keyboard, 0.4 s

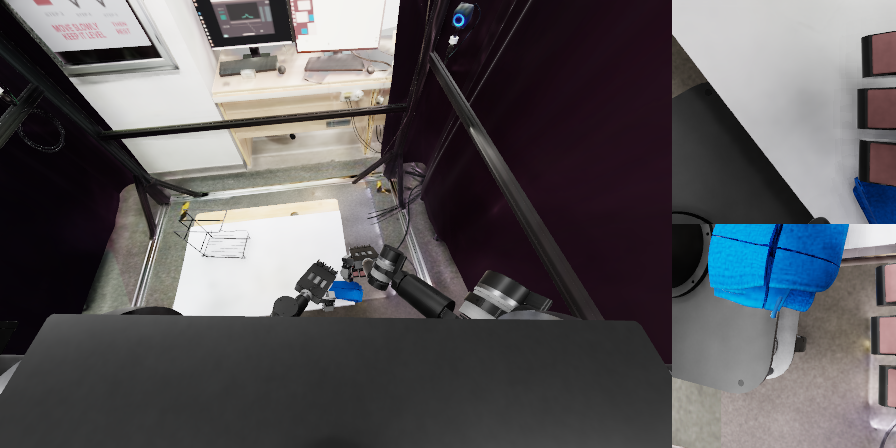R 74 1015 319, -75 66 1, 63 70 33, 60, tips -25 91 163, -22 152 178, -28 175 154, -25 195 128. L -58 988 229, 75 65 -15, 33 -56 -76, 51, tips -24 -98 158, -27 -147 162, -32 -170 139, -33 -189 112. Base. Camera 1051, -1 86 51, 100 1 0

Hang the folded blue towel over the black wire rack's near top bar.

R> d2 f5 s4 x1 L> d6 r2 w5 e2 x1
